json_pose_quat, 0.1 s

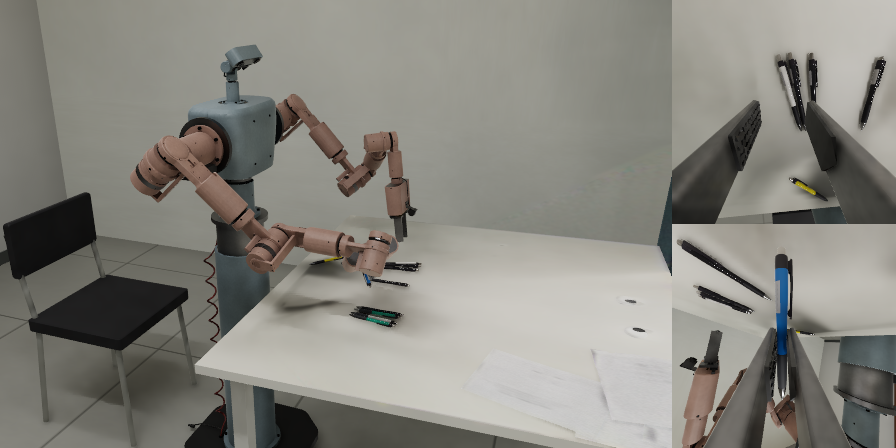R 440 -55 103, -36 73 -58, -78 -58 -24, 8. L 488 226 100, 14 -8 -99, -1 -100 8, 42. Camera 944 -1676 852, -32 88 -34, 94 34 0
{"right": {"position": [0.440, -0.055, 0.103], "rotation": [0.297, -0.817, 0.349, 0.349], "gripper": 0.008}, "left": {"position": [0.488, 0.226, 0.100], "rotation": [0.038, 0.997, 0.000, 0.071], "gripper": 0.042}}

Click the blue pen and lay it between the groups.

{"right": {"position": [0.446, -0.043, 0.093], "rotation": [0.239, -0.897, 0.274, 0.252], "gripper": 0.000}, "left": {"position": [0.488, 0.229, 0.099], "rotation": [0.041, 0.997, -0.002, 0.070]}}
